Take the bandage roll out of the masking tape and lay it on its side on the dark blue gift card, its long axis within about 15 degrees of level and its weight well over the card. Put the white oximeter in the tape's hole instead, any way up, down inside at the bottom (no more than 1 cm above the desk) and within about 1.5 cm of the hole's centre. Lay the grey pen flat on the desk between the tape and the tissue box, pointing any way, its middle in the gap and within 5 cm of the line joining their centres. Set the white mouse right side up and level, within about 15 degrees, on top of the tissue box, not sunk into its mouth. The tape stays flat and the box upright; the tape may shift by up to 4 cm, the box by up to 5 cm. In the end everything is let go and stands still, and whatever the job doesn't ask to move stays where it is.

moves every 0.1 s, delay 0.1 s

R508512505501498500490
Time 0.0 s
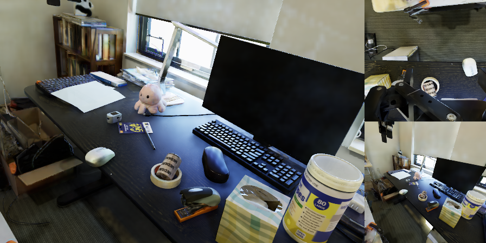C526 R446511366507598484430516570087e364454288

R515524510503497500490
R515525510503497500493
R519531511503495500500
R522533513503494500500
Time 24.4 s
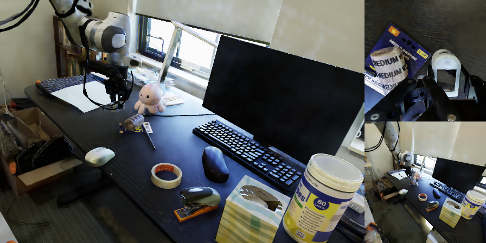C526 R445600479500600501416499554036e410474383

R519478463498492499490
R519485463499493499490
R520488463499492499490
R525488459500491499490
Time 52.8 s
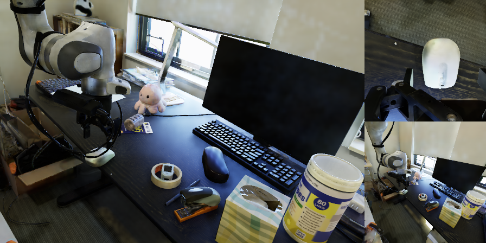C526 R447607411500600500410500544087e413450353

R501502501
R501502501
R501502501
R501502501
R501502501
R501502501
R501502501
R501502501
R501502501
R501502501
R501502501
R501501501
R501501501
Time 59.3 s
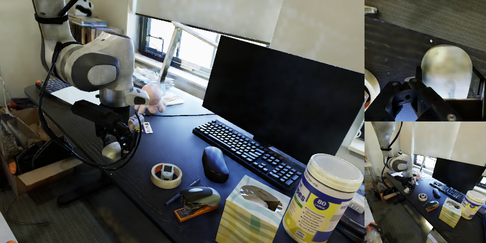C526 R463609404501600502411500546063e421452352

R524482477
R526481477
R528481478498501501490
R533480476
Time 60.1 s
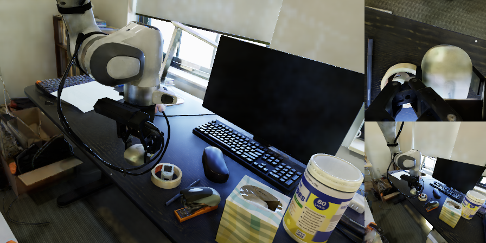C526 R482601392501600501413501549063e423449344

R529484481
R530484480499501502490
R530484480
R534483479499502502490
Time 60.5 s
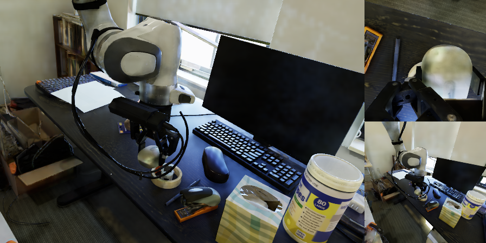C526 R492597386501600501413501550063e424448341

R527485483
R529485482
R530485482499501502490
R535484480499502502490
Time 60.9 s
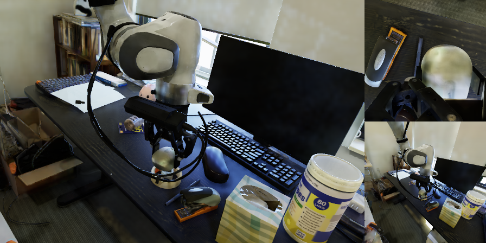C526 R502593380502600501414501551063e426448339

R529488483
R531489483
R532491482
R537491480499502502490
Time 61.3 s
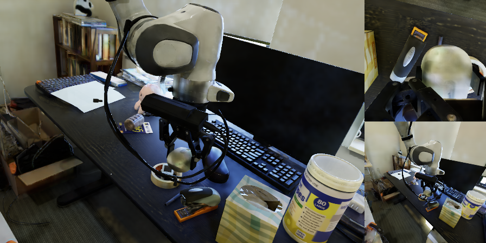C526 R511588374502600501415501552063e427448337

R532494484499502502490
R534495483499502502490
R535495483499502503490
R539494481499502503490
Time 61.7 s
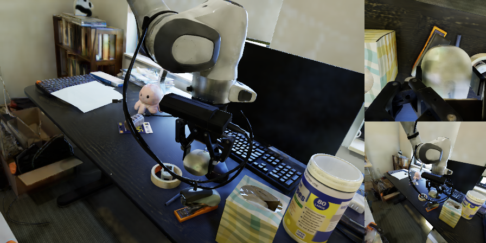C526 R521585368502600501416502554063e430449336

R533496484499501503490
R535497483
R537498483499501502490
R539498482
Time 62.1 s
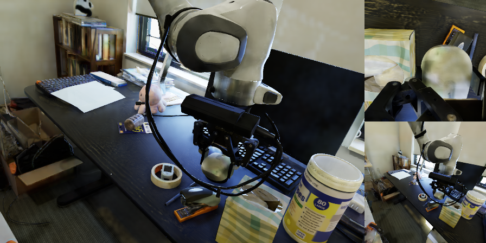C526 R531582362502600501417502555063e434451336

R534499485499502502490
R531503486499502503490
R526506489499501503490
R523508491
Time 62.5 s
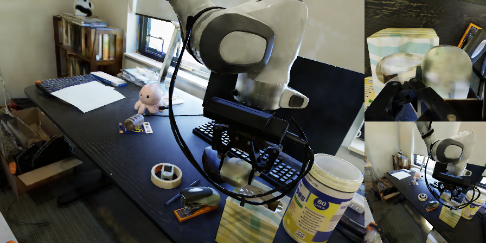C526 R540581357502600500418502557063e439454336

R520509493
R517508494
R514507496500501502490
R513506496
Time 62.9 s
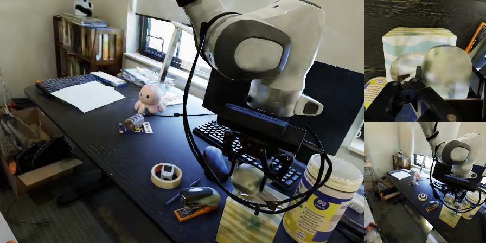C526 R545582355502600500418502557063e443457336

R511506496
R510505496
R510505497
R507505499
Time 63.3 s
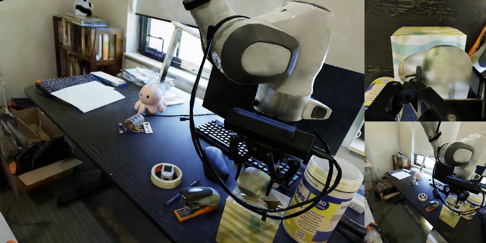C526 R548583353502600501418501557063e445458336

R505505500
R503504501
R501504501
R501503501
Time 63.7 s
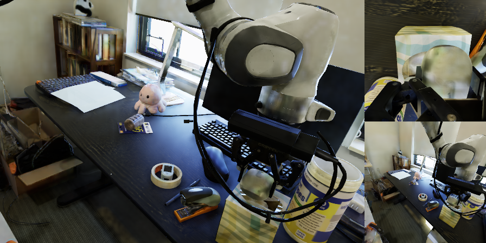C526 R549583353502600501418502557063e446459337

R501503501
R501503501
R502502500
hold
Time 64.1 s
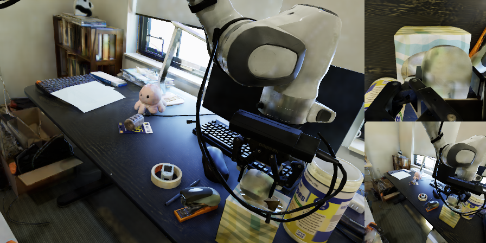C526 R549584353500600501418500557063e446459337

hold
hold
R498499501
R498499501
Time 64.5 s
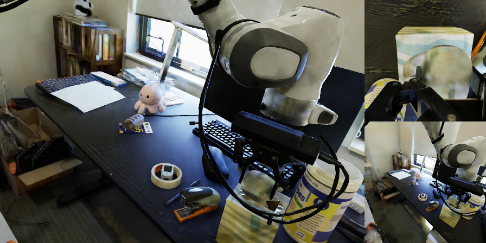C526 R550584353500600500418500557063e447460337

R498500501
hold
hold
hold
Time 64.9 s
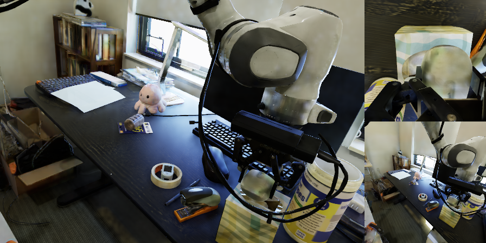C526 R550584353500600500418500557063e447460337

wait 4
R499504500
R500506500
R501509500
R503511501
R504510501
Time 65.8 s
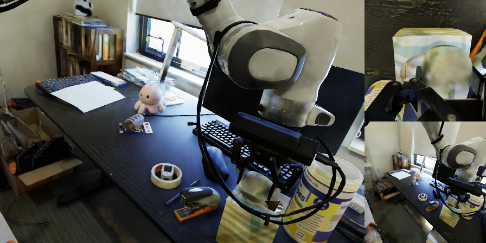C526 R549586353499600500418499558063e447460338

R505511501
R507511502
R507508502
R508506502
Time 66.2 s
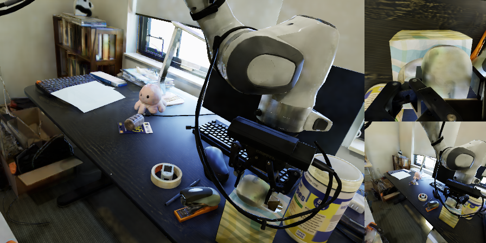C526 R548588352498600500418499558063e448461338

R508504502
R508503503
R508502503
R508503503
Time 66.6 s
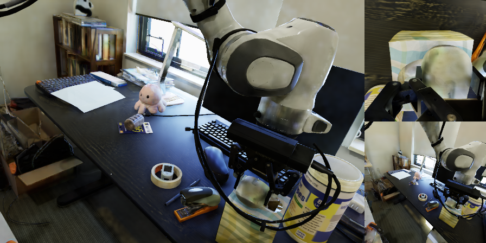C526 R548589352499600500418499558063e448461338

R506503502
R504502502
R503501501
R502500500
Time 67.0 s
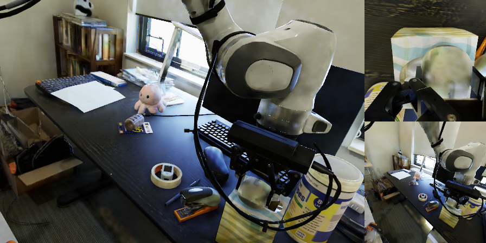C526 R549589353500600500418500557063e449462338

hold
hold
hold
hold
hold
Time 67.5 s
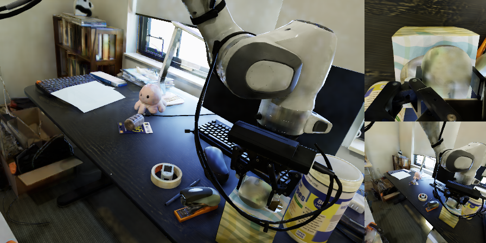C526 R550589353500600500418500557063e449462338

hold
hold
hold
R499500501500500501522
R500500500500500501522
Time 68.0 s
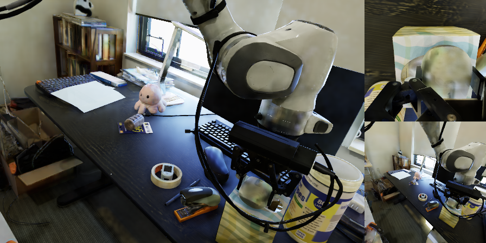C526 R550589353500600500418500557063e449462338

R499500500499500501522
R499500500499500501515
R498500499499500501506
R498501499
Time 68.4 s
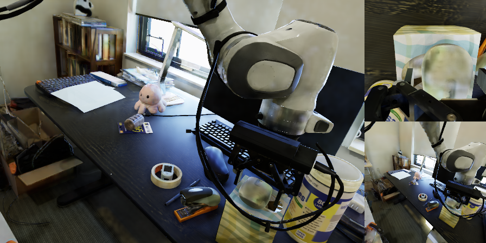C526 R550589353501600500418500557085e449462338

R498500499
hold
hold
hold
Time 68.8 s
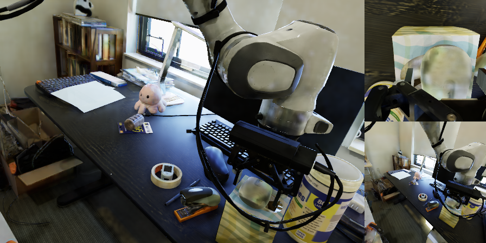C526 R550589353500600500418500557085e449462338

hold
hold
R499484499
R499467499
R492447497
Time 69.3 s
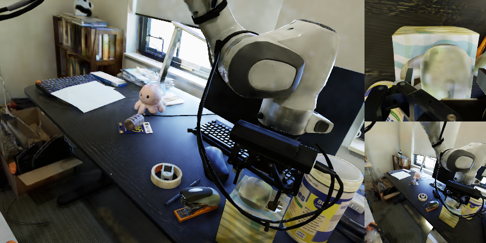C526 R550588353499600500418499557085e448461338

R483431495
R482443495
R483462496
R485484496
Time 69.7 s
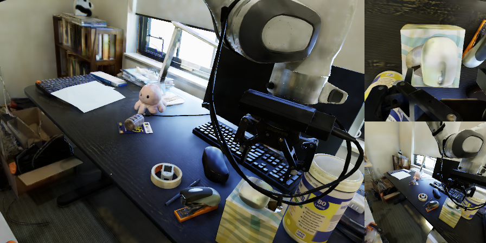C526 R550571353500600501417499556085e443457335

R487498496
R489503496
R492501498
R497497499
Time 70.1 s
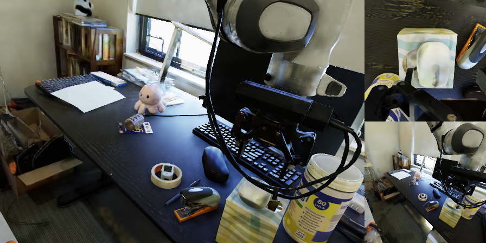C526 R546572352498600499418499557085e440455335

R500495500
R502495500
R502497500
R502500500
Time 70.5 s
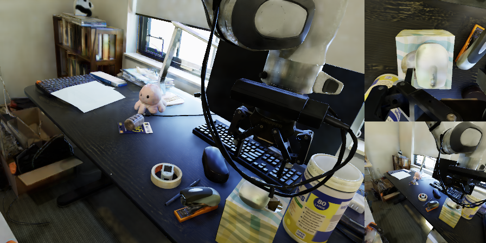C526 R546570352500600500418500557085e439454334

R502502500
R502502500
R502502501
R502502501
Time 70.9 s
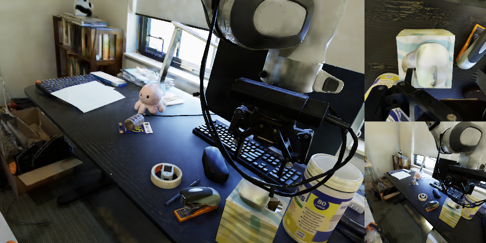C526 R546570352500600500418500557085e439453334

R502502501
R502502501
R502502501
R502502501
R502502501
R502501500
R502501500
R502500500
R502499501
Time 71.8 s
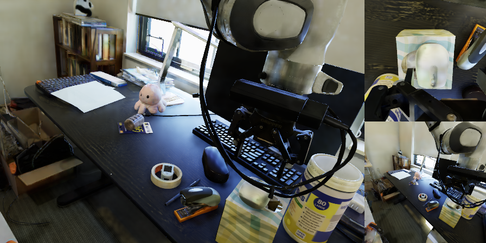C526 R546571352500600499418500557085e439454334

R502499501
hold
hold
hold
hold
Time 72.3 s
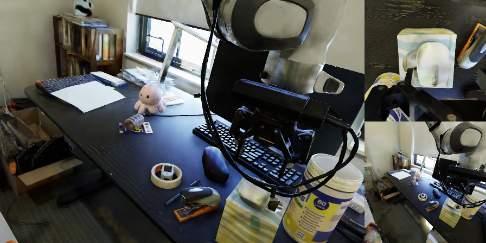C526 R547570352500600499418501557085e439454334

hold
hold
hold
hold
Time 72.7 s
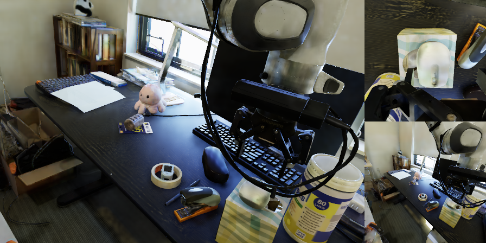C526 R547571352500600499418501557085e439454334

hold
hold
hold
hold
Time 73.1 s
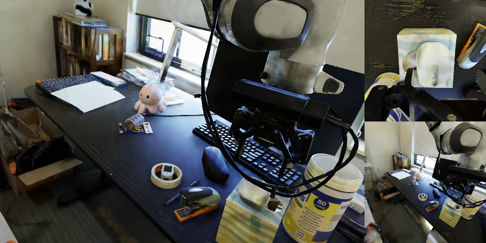C526 R547571352500600499418501557085e439454334

hold
hold
hold
hold
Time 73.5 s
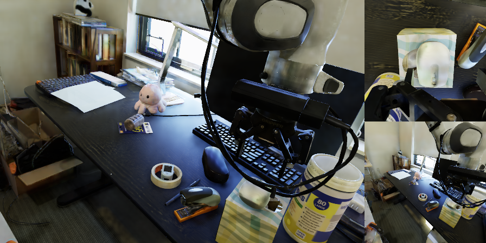C526 R547571352500600499418501557085e439454335

done
